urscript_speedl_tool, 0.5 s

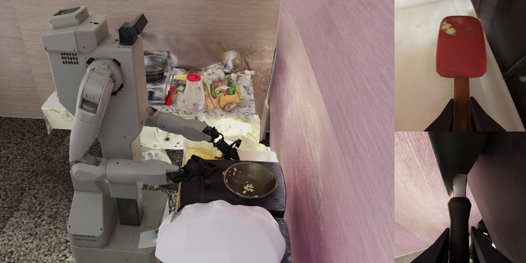R 92 1166 1390, 90 18 40, -24 97 10, 22. L 224 1291 1598, 70 67 -24, -34 2 -94, 17. Camera 1473, 0 56 83, 100 0 0

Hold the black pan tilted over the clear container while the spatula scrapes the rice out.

speedl(in_tool([-0.026, -0.026, -0.015, -0.07, -0.07, -0.03]), a=5) # right
rq_move(255) # right
speedl(in_tool([0.036, -0.087, -0.077, -0.12, 0.04, 0.54]), a=5) # left
rq_move(255) # left
